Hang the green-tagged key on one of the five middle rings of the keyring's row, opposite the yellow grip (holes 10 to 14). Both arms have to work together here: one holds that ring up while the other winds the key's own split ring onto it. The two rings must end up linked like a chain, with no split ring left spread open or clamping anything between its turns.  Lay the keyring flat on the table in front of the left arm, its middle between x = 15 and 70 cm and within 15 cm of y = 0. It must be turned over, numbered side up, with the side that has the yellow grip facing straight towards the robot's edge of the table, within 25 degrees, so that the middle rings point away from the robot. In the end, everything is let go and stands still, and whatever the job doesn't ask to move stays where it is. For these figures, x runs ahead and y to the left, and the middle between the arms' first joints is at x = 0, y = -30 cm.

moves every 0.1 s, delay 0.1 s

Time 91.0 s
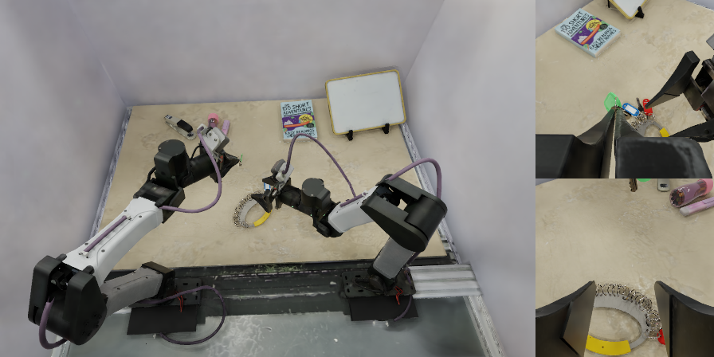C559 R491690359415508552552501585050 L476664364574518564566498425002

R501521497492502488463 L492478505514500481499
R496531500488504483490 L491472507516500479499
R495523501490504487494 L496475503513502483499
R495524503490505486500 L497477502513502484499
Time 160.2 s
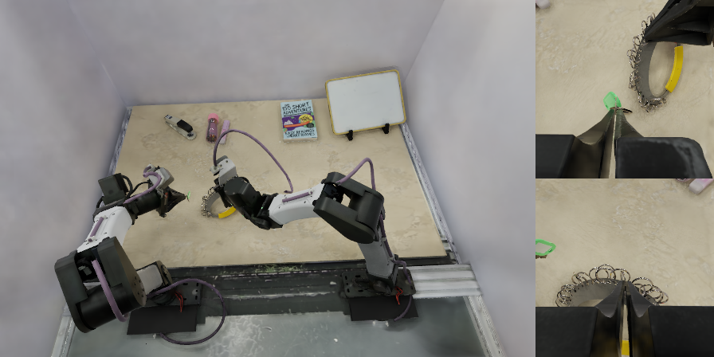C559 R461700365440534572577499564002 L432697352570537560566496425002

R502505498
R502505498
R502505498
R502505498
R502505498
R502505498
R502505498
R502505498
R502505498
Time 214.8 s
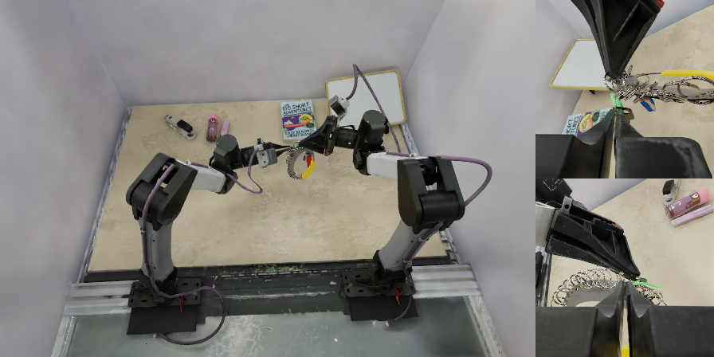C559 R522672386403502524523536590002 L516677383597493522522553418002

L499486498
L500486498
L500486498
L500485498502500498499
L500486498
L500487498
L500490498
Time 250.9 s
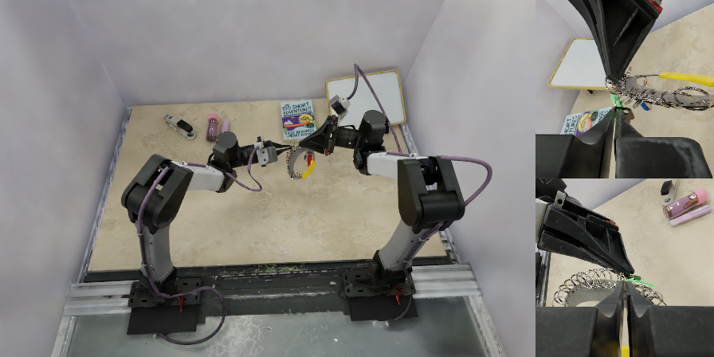C559 R522672387403502525524536590002 L516676382598497520519552417002

L501490504504505508499
L500493504504505508499
L500495504503505509499
L501496503503506509499
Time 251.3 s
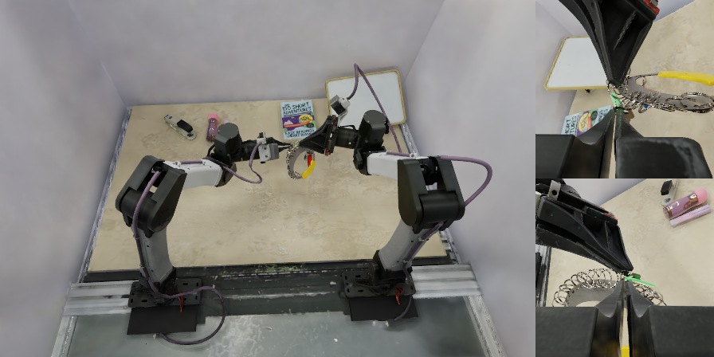C559 R522672387403502525524536590002 L516674383598504517512554416002

L501496503503506509499
L500495501503505506499
L500495500503504504499
L500495500503503501499
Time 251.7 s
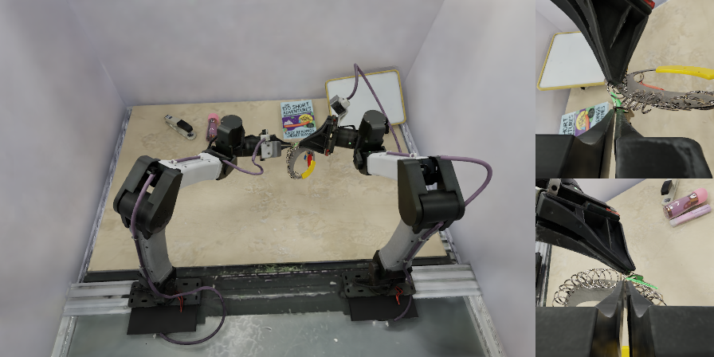C559 R522672387403502525524536590002 L516675383598511514506553416002

L501493501504502500499
L501490502504502499499
L501491502504502499499
L501492502503501499499
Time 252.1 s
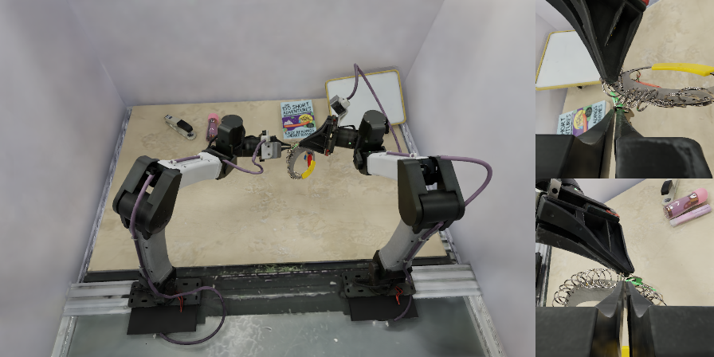C559 R522672387403502525524536590002 L516675383599512512504555416002

L500495501
hold
hold
hold
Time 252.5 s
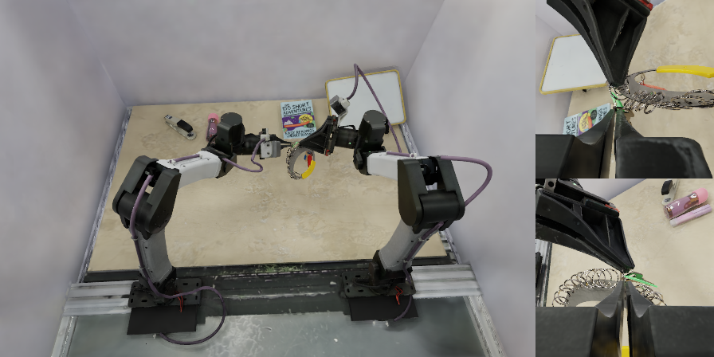C559 R522672387403502525524536590002 L516673383599511512504556418002

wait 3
L501500500
hold
L501500499
L502499499
L502499498
L502500499
L501500499
hold
hold
L501500499
hold
hold
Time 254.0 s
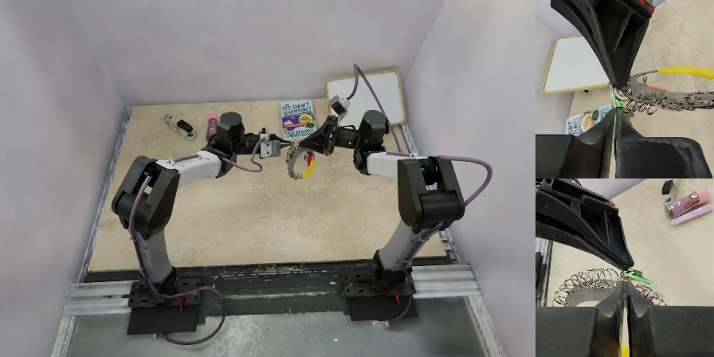C559 R522672387403502525524536590002 L516672383599511513504557418002

L501501498
L501501498
L501501498
L501501498
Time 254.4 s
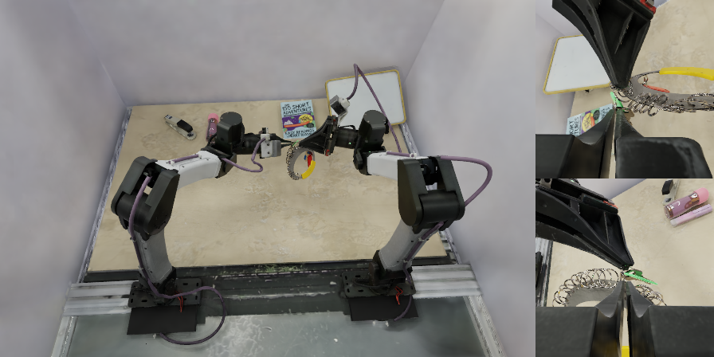C559 R522672387403502525524536590002 L516672383599511513505557418002

L501501498
L500501498
L500501498
L500501498
L500501498
L500501498
L500501498
hold
L500501498
hold
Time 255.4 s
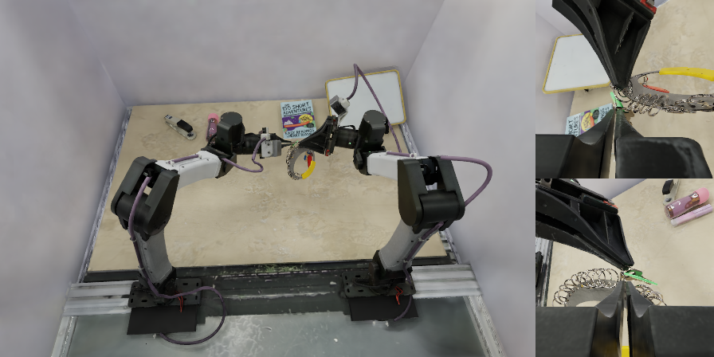C559 R522672386403502524523536590002 L516672383598511513505556418002

hold
L500501498
L500501499
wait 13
L500501499
L499501499
hold
L499500499
hold
L499499499
L498499499
L498499499
L498498499
L498497500
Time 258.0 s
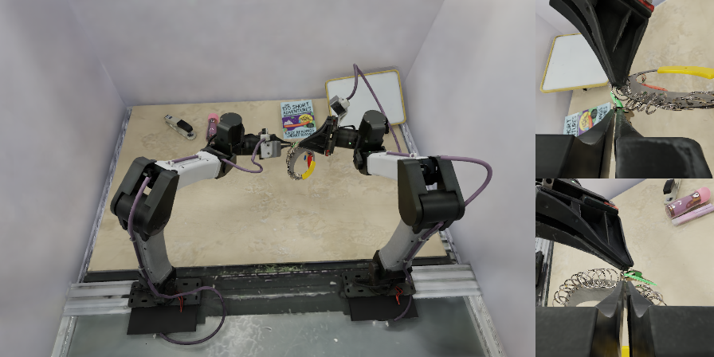C559 R522672386403502524523536590002 L516673383598511513505556417002

L499496500
L499497500
L500497500
L500497500
L500497500
L500497500
L500497500
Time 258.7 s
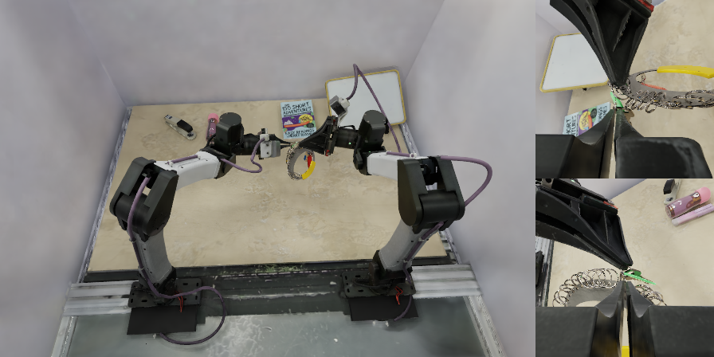C559 R522672386403502524523536590002 L515673382598512513505556417002

L500498500
L500497500
L500498500
L500497500
L500498500
L500498500
hold
L501498500
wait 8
L501499501
L500500502
L501500503
L501501504
L501501504
L501502505
L502502505
L503502505
L504502505
L505502505
L505502505
L506502506
L506502505
L506502505
L506502505
L506501504
L506501504
L506501503
L505502502
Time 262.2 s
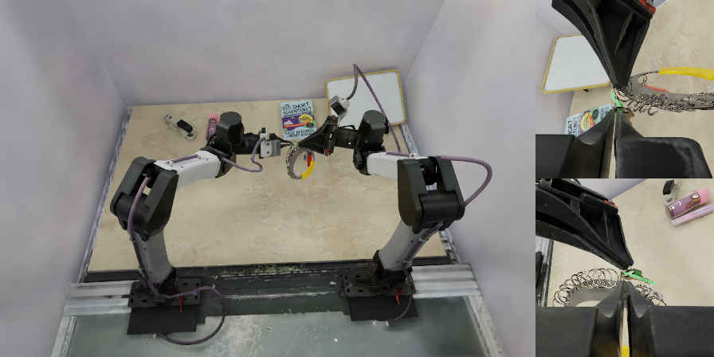C559 R522672386403501524523536590002 L516671383599511513505557418002

L503504500
L501506500
L501506500
L501506500
